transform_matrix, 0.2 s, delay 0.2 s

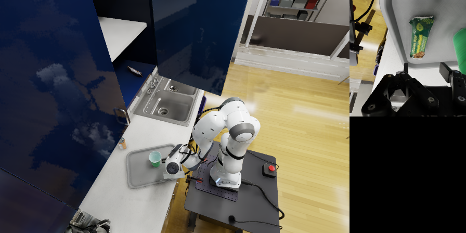R 366 30 109, 22 -55 -81, 92 39 -2, 64. Camera 163 588 1287, 20 -61 -76, -95 -30 0
matrix: -0.324 0.921 0.215 0.366 0.742 0.388 -0.546 0.030 -0.587 -0.017 -0.810 0.109; gripper: 0.064

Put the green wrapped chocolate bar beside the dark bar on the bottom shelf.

matrix: -0.306 0.929 0.209 0.373 0.770 0.371 -0.520 0.029 -0.560 0.002 -0.828 0.073; gripper: 0.063
